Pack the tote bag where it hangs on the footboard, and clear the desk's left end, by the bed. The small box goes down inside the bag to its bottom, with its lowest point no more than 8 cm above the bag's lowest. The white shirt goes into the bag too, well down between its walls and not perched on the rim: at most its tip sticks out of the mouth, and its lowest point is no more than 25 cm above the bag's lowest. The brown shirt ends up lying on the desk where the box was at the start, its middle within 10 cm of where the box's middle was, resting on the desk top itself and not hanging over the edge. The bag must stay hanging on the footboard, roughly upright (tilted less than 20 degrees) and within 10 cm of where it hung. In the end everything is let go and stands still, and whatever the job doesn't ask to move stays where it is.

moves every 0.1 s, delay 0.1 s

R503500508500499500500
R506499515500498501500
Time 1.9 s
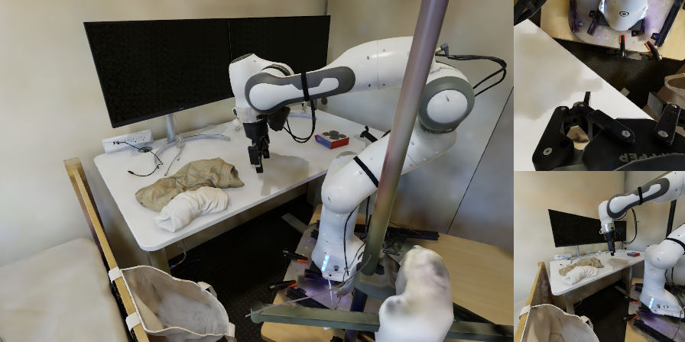C530 R507618457520598500474505404088e605543413

R515498538499495501487
R522497559499492502487
R527495576498490504479
R529494583498489504488
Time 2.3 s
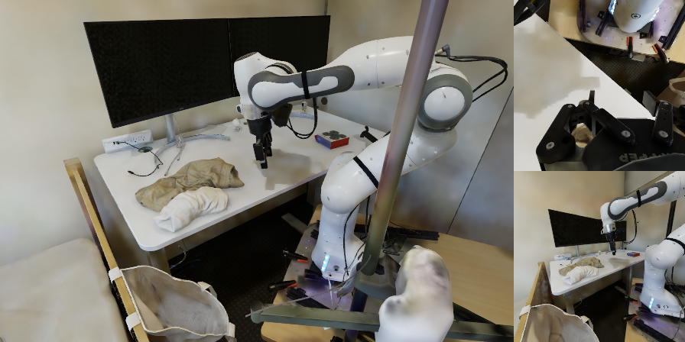C530 R512618470519598500480504402075e605543414

R529493585498488504479
R528492586499487503487
R528492586499487503480
R528492587499487502486
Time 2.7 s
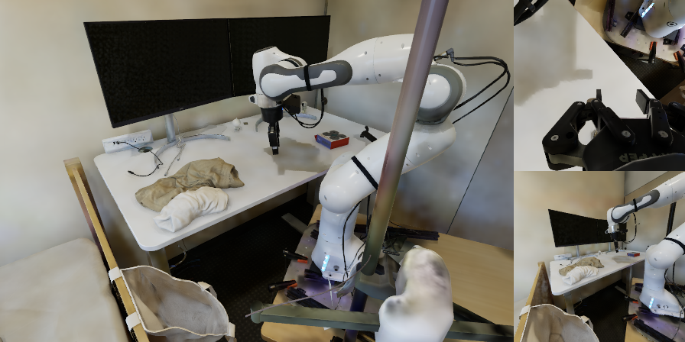C530 R521617494514599500491501400054e603541417

R530493587499488502482
R532494588499488502488
R535496588499488501488
R537497587499488501494
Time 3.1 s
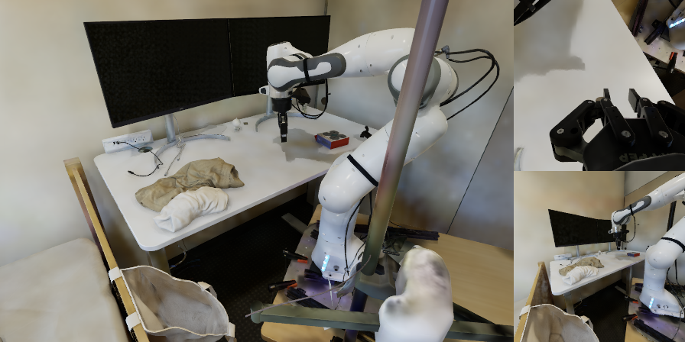C530 R530617518510600500502499400035e598538424

R539499587499489500491
R540500586499489500500
R540502585499489500494
R539502583499489501500
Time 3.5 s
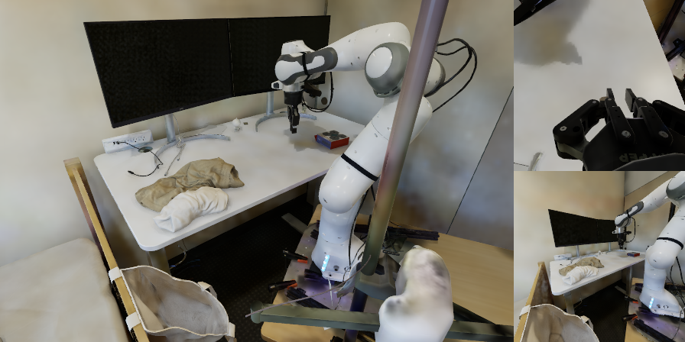C530 R543618541508600499513498401025e588535434

R540503583499489501500
R543504583499489501500
R546505584500489499500
R550505586501489497500
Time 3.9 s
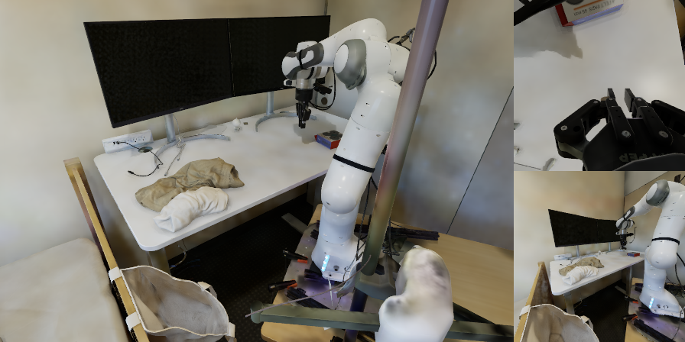C530 R555621561500600496522496403022e571534447

R552506587502489495500
R554511587501488494500
R553515581498488495500
R550516576496489497500
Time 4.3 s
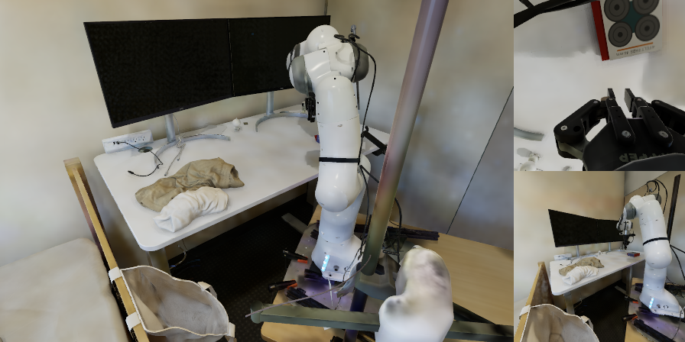C530 R570623584501600500531500405022e551542466

R542513566496490499500
R534509557497491500500
R522504543498492500500
R512499533499494501500
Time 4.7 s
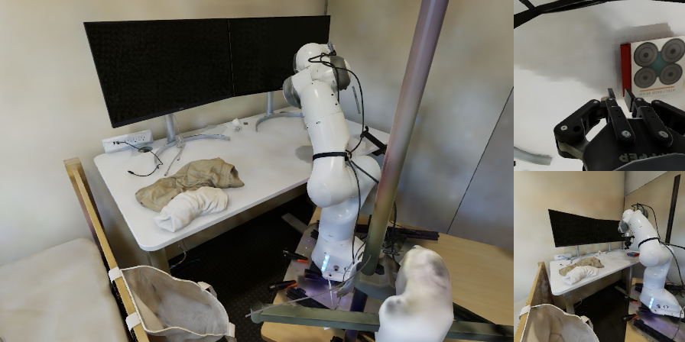C530 R583628600502600497537496407022e549555485

R503496522499495501500
R499494514499496501500
R497494509500497501500
R497495506
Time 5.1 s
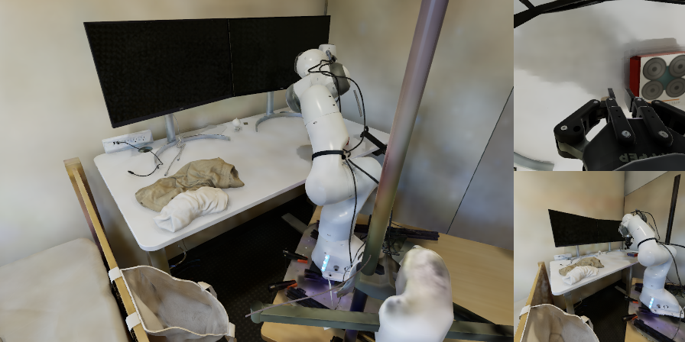C530 R584629604504600496539495408022e551561491

R497496505
R497496504
R498497503
R499499503
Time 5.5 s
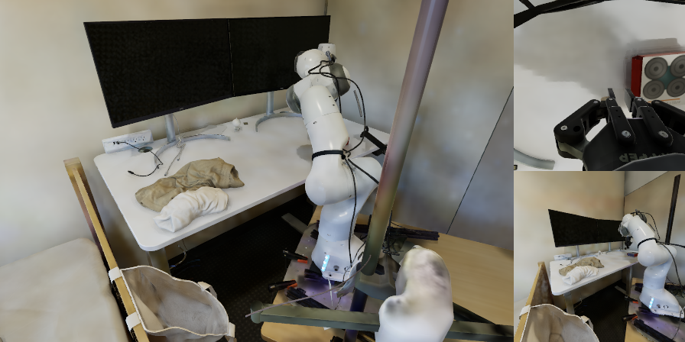C530 R583627605503600497541496409022e552561492

hold
hold
hold
hold
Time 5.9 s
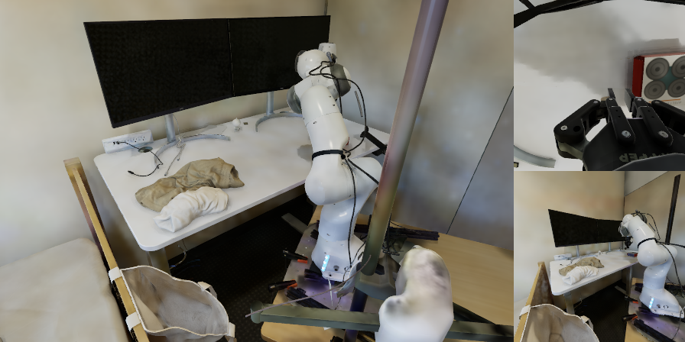C530 R583628606502600497541496409022e552562492

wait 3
R501510491493499498500
R502521483487497495500
R505531478482495492500
R508535478482494489500
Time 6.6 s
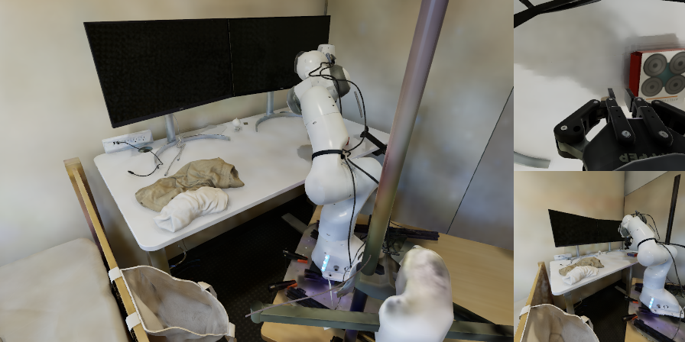C530 R582632601503599487543487410022e552565494

R509528484486495490500
R509523488489496491500
R509517490492496493500
R509511492494497494500
